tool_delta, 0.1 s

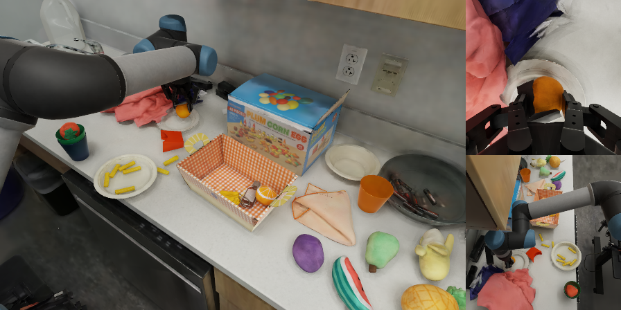R -175 616 925, 0 100 0, 97 0 -26, 40. Camera 672, 0 68 74, 100 0 0

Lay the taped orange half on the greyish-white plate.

R500503512500500500460
